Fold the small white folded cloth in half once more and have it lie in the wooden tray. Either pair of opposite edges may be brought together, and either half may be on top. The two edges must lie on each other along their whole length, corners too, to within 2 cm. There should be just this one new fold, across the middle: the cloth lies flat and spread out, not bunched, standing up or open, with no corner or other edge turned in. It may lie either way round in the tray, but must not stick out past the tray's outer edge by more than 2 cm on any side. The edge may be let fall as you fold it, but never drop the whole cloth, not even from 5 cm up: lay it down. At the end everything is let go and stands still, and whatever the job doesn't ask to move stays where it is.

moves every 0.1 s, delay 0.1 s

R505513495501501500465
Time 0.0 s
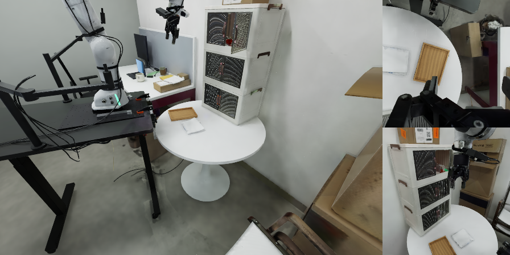C533 R465539566476596511446477581087e379453500

R509527490502501500465
R510529490502501500468
R511537486502501500478
R512540485503502500487
R514543484504502500500
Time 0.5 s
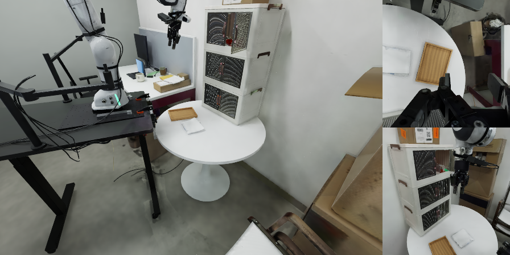C533 R468547563476596512447477582053e382453501

R510534487504501500500
R510535487504501500500
R511537488504502500500
R512541486505502499500
R509534489504502500500
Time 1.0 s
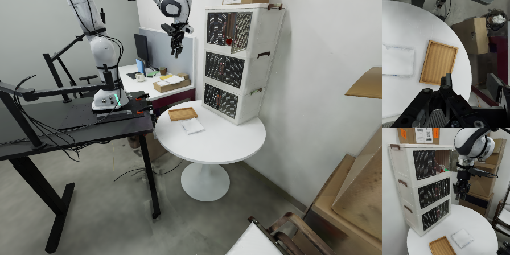C533 R473560558476596515450475583052e387454502

R510535487504501500500
R511537487504502500500
R514541486505502499500
R510534488504501499500
R511535487504501500500
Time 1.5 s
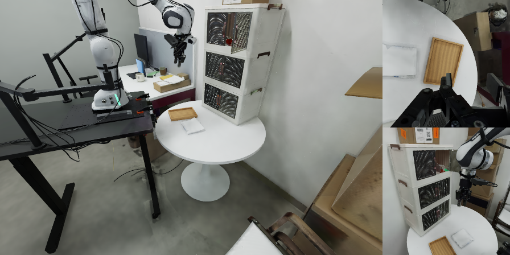C533 R477574553477595519452472583052e394455505

R512537487504502500500
R514541486504502499500
R511534488503501499500
R511536487503501499500
R512537487503502499500
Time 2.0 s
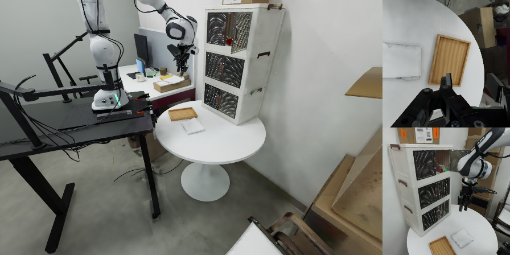C533 R482587549477595522454470583052e403457508

R514541485504502499500
R511533487503502500500
R512535486503501500500
R515536487503501499500
R518540486504502499500
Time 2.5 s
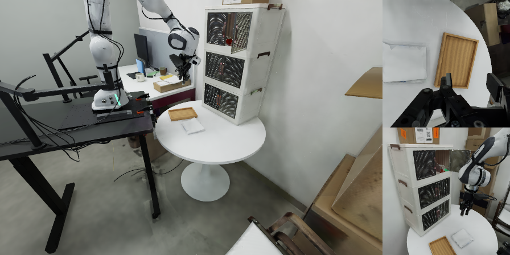C533 R485601543477594525456467584052e413461511

R515533488503501499500
R516536487503501499500
R518538487503502499500
R519542486504502499500
R516534489503501499500
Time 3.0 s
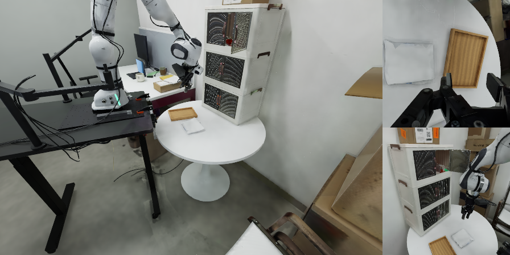C533 R490613539478593528458465584052e423467512

R516536489503501499500
R517538489503502499500
R519542489504502499500
R515534491503501499500
R516537489503501499500
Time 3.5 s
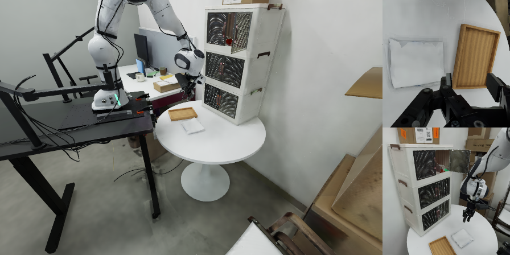C533 R495627533478593531460462584052e435476513

R517539489504502499500
R519542488504502499500
R516535490504502499500
R516537489503502499500
R517539490503502498500
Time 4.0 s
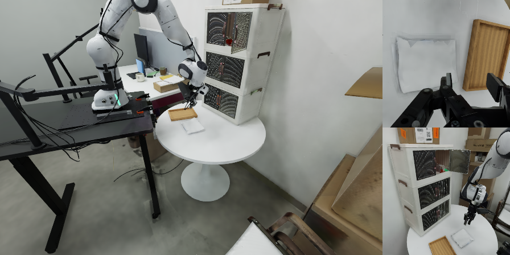C533 R498639529478592534463460584052e443485511

R519543489504502498500
R516535491503501498500
R516538490504502498500
R517539489504502498500
R519543488504502498500
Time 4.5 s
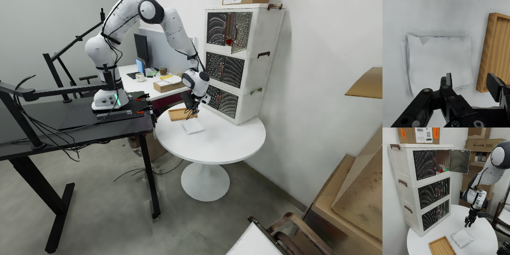C533 R503652524480591537464458583052e451496508

R516535490503502499500
R517538490503502499500
R517538491504502499500
R516537491504502499500
R515535492504502499500
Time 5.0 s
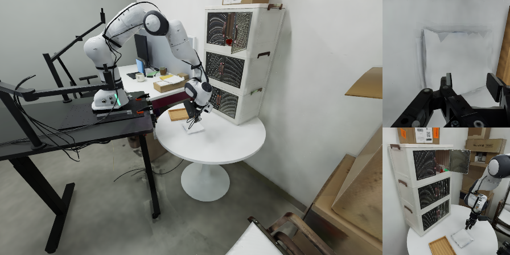C533 R508665520481590539466457584052e457508504

R510525495504501499500
R509520497504501499500
R508516499504501499500
R507514499504501499500
R506513500504500500500
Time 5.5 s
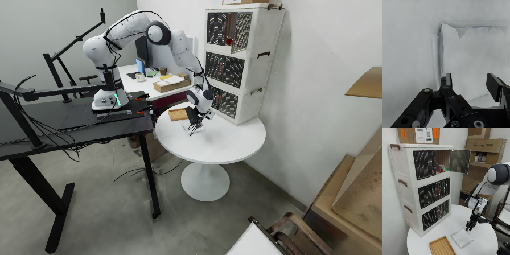C533 R511674516482590540467456584052e460518502

R504512500504500500500
R504510500504500500500
R503509500504500500500
R502509500504500500500
R502507500504500500500
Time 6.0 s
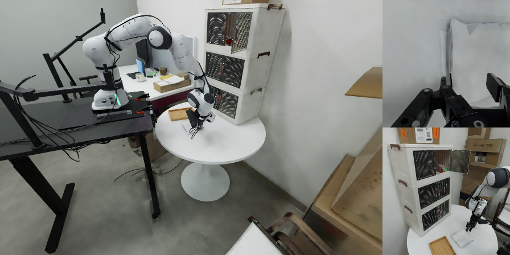C533 R513678515483590541468455584052e461522500

R500505501503500500500
R500502502503500500500
R499500503503500501500
R499499503503500501500
R498499503503500501500
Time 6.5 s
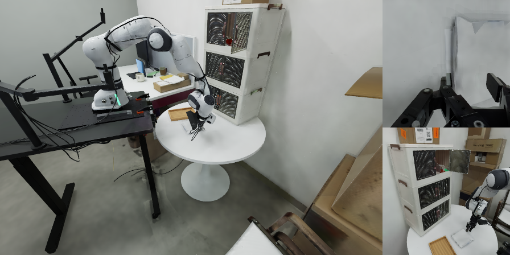C533 R514680515483589542468455583052e461525500

R497499502
R498500501
R498500501
hold
hold
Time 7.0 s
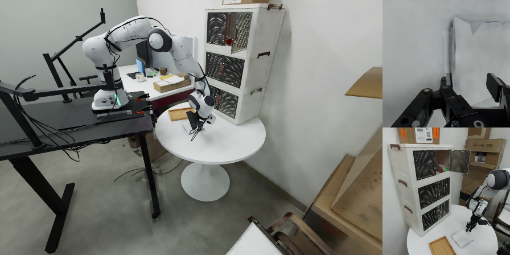C533 R513680515482588543469453583052e461525499

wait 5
R499503500
R499505500
R498506500
R498508500
R498510500500501499500
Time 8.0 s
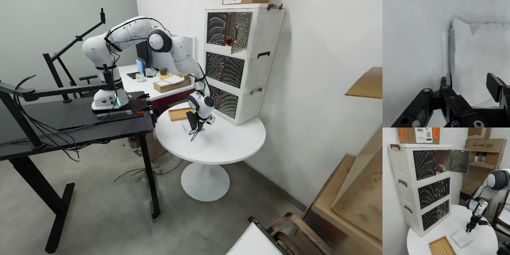C533 R513680516482588544468452582052e461525499

R499509500
R500510499
R500511498499502499500
R501510498
R502509498
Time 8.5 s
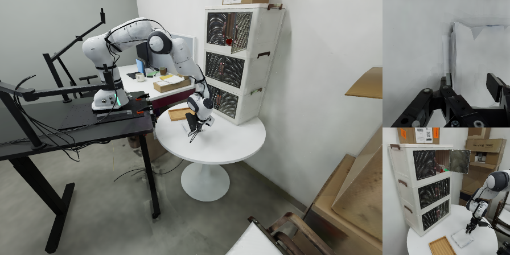C533 R511683516482587546470451582052e461528499

R503508498
R503508498
R503508498
R503508498
R503509498498501498500
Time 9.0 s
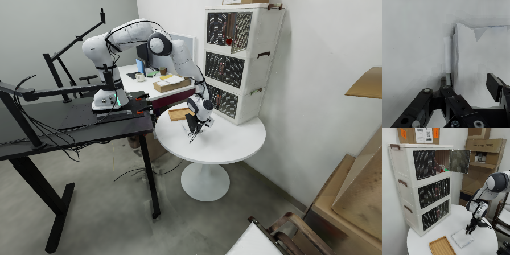C533 R511685516482587546470451582052e461529498

R504509497498501498500
R504509497498501498500
R504508497
R503510497
R500500500500500500500
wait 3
R500504499500500500460
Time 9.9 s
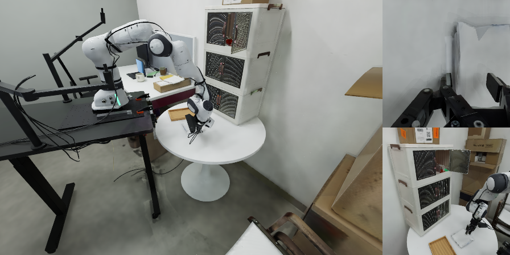C533 R511686516482587546470451582052e461530498

R500507499500500500460
R500507499500500500460
R500506499499500500461
R499495501499499500470
R499485503499499500480
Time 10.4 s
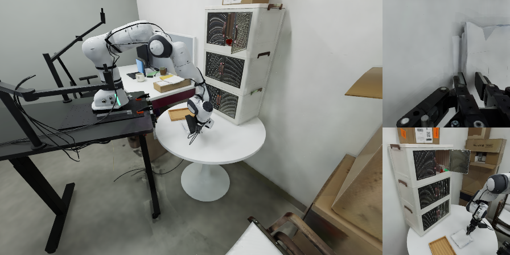C533 R511687516482587547471450582016e461531498

R496467508499499500488
R493449512499499500490
R489434518499499501490
R484425522498500501490
R480423526
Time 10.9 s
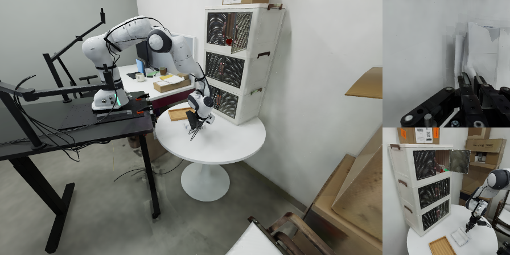C533 R513677520483586548469450580009e460523499

R476425528497501502490
R475436524497502502490
R476447519497502502490
R480464510497502502490
R485478502497503502490
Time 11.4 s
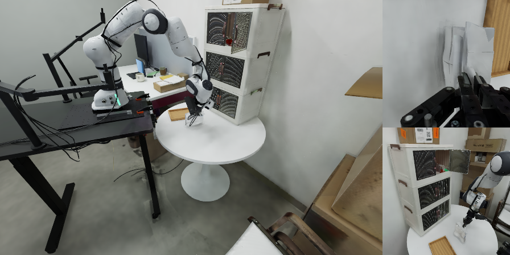C533 R510656530482586548467449580009e455504503

R488487498497503502490
R491492497497503501490
R493493497497503501490
R495492497497503501490
R497492497497502500491
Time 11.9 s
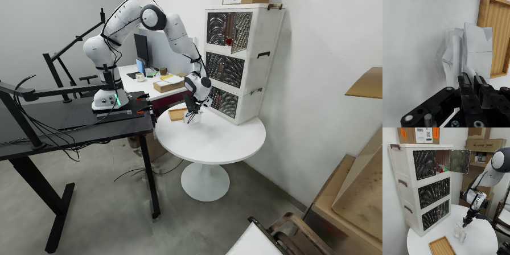C533 R507654531481586547469449580009e454500504

R498494498
R499496499
hold
hold
R501503500
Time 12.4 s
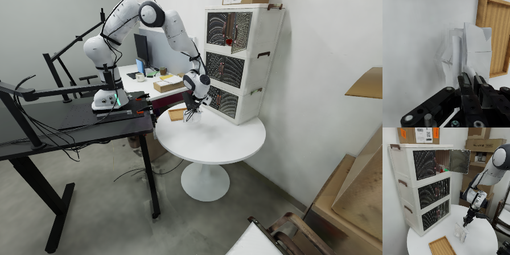C533 R506651530482587546470451582009e452497504

R501503499
R501503499
R501503500
R501503500
R501502501
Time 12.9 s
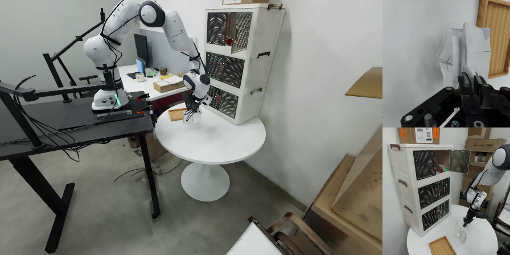C533 R506651530482587545470451582009e452497505

R501502501
R501502501
R501502501
R501502501
R502502501
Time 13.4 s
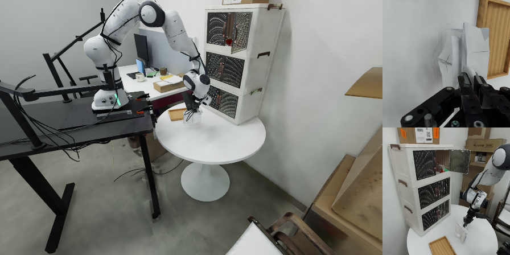C533 R506651530482587545470451582009e452497505

R502502501
R502501501
R502501501
hold
hold
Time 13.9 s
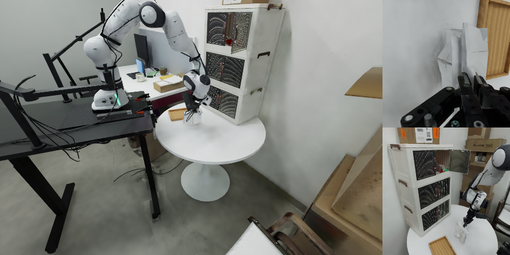C533 R506652530482587545470451582009e453498505

hold
hold
hold
hold
hold
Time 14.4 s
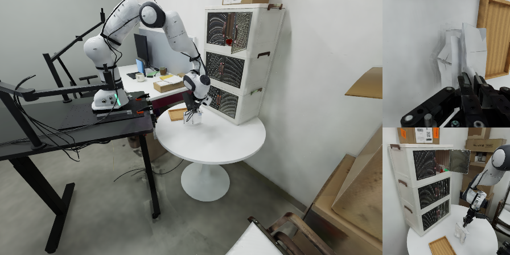C533 R506652530482587545470451582009e453498505

hold
hold
hold
hold
hold
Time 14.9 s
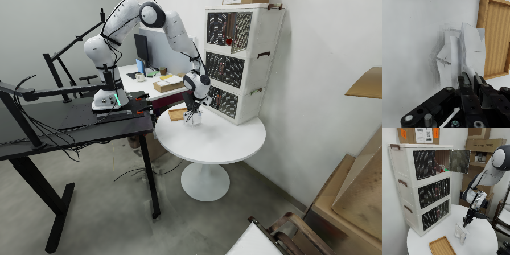C533 R506652530482587545470451582009e453498505

hold
hold
hold
hold
hold
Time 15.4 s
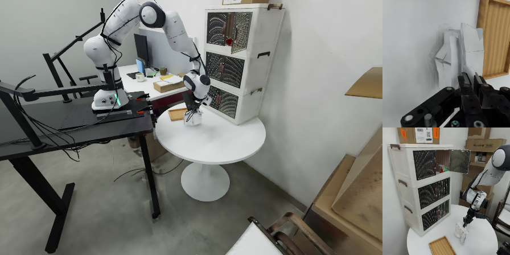C533 R506652530482587545470451582009e453498505

hold
hold
hold
hold
hold
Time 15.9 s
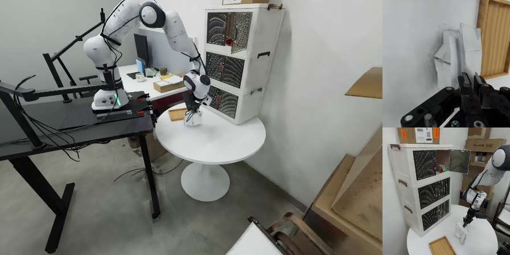C533 R506652530482587545470451582009e453498505

hold
hold
hold
hold
hold
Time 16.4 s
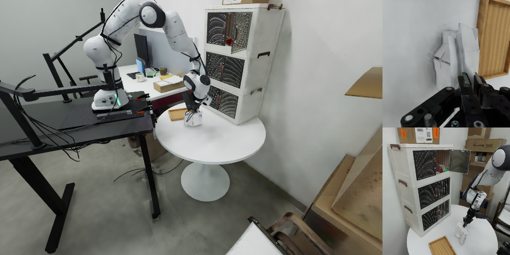C533 R506652530482587545470451582009e453498505

hold
hold
hold
hold
hold
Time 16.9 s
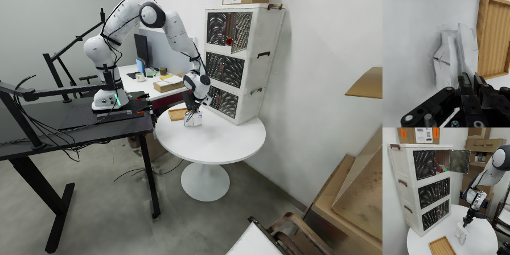C533 R506652530482587545470451582009e453498505

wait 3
R492500508500501500491
R484500516500503500491
R476501526500504499491
R471500532498505498491
R468498534497505498491
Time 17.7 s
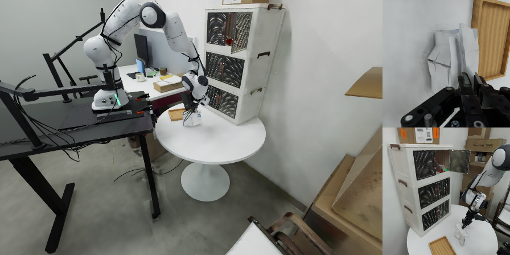C533 R502653536482586547472450582009e453498506

R471496537497504498491
R475496538497503498491
R478496539497502498491
R486496526497502498491
R488499527497501498491
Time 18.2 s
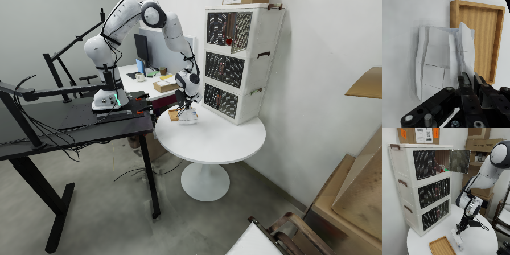C533 R492655551484587548475450583009e451497510

R490502529497501498491
R490505535498502498491
R489510540498502498491
R488516542497502499491
R490519538497501499491
